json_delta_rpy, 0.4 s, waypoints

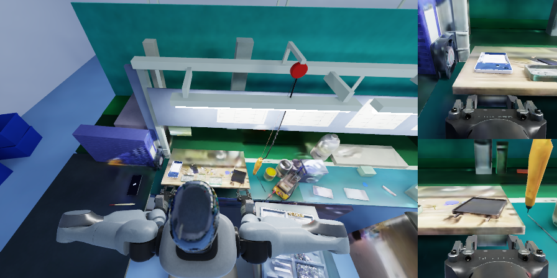R 379 -268 98, 88 -3 -47, -3 -100 0, 50. L 396 232 97, 88 -4 -48, -4 -100 1, 50. Camera -119 -37 1193, 66 1 -75, 2 -100 1

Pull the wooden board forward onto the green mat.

{"right": {"position": {"x": -36.2, "y": 0.2, "z": -21.6}, "rotation": {"roll": -0.2, "pitch": -1.2, "yaw": 0.0}, "grip": 0.09}, "left": {"position": {"x": -35.6, "y": 1.2, "z": -20.7}, "rotation": {"roll": 0.3, "pitch": -1.2, "yaw": 0.2}, "grip": 0.08}}
